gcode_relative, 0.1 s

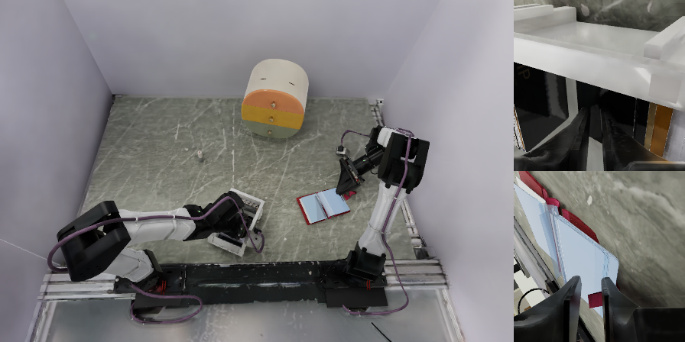R 291 -312 21, -25 76 -61, 18 -58 -80, 19. L 185 50 32, 29 -53 -80, -78 35 -51, 7. Camera -175 35 938, 51 -5 -86, -3 -100 4

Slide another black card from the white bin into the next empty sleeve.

T1 G91 G1 X0.0 Y0.0 Z0.0 A0.0 B0.0 C0.0 S19.5
T2 G91 G1 X-0.1 Y0.7 Z-0.3 A0.0 B0.0 C0.0 S8.4
